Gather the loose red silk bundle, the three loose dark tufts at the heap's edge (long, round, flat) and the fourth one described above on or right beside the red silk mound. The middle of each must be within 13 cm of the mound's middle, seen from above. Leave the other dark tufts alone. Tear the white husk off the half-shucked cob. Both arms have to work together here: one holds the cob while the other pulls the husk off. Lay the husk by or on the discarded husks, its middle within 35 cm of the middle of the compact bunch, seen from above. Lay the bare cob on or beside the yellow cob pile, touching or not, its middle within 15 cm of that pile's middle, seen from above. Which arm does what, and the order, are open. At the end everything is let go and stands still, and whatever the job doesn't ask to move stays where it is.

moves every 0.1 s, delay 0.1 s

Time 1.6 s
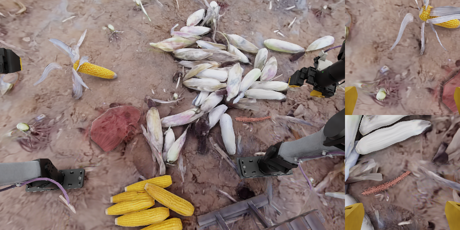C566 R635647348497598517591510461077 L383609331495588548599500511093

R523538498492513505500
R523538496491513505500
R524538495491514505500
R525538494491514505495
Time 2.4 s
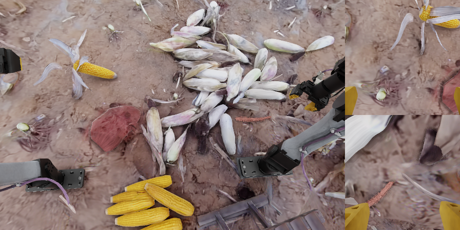C566 R649672346487599501578511438066 L383609331495588548599500511093

R520517499494509500500
R518515497494509501500
R519518497493509501500
R515515495494508502500
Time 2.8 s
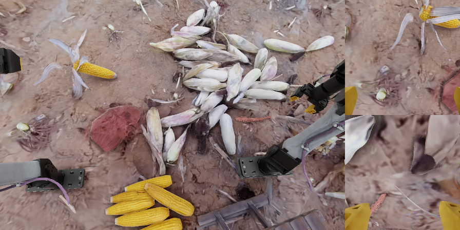C566 R654678347486599498573509432066 L383609331495588548599500511093

R512512494494507501495
R510509495495506501495
R510509496495505501500
R509510495495505501500
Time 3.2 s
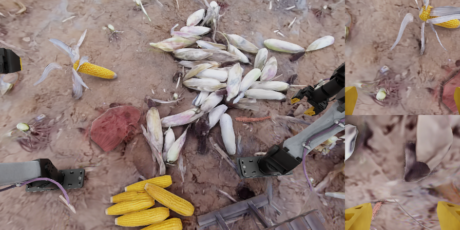C566 R658683347484599495569508428061 L383609331495588548599500511093

R509509495494505501500
R508508494494505501500
R509508495494505502500
R506507493495504502500
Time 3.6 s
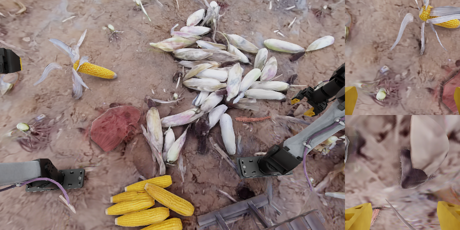C566 R660686347484598494567507426061 L383609331495588548599500511093

R504505492495503502500
R501502492495503502500
R501501493495502502500
R501501493495502501500
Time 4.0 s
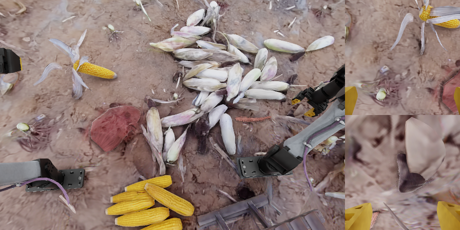C566 R662687347483598494566507425061 L383609331495588548599500511093

R500502492495502502500
R498501491495502502500
R498500492496502502500
R497499495497501502500
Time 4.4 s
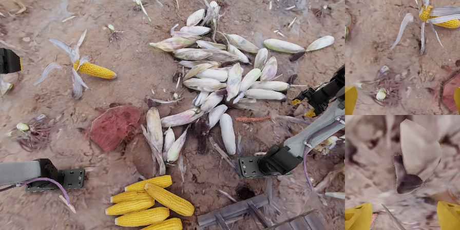C566 R662687346483598492564505424061 L383609331495588548599500511093

R498499497
R498500499
hold
hold
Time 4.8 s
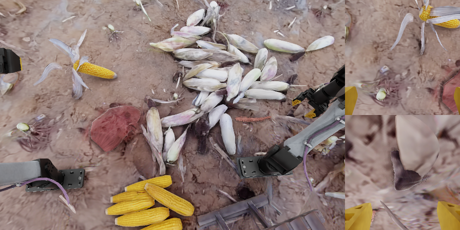C566 R662687345482598490564504423061 L383609331495588548599500511093

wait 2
R499508498500497501500
R498515495499495502500
R498520494499495502500
R498522494500495501500
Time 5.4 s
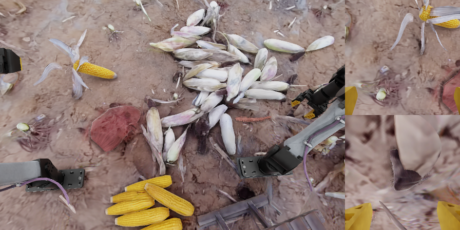C566 R662688345481597489564504423061 L383609331495588548599500511093

R498522495501496500500
R498523497501496499500
R499522499502497498500
R500521500502497498500
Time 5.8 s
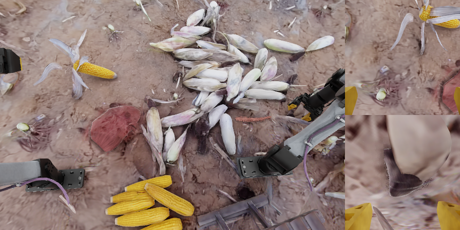C566 R660694343478597486565504424061 L383609331495588548599500511093

R500519500502497498500
R500518501503497498500
R499517501502497498500
R498517500502497499500
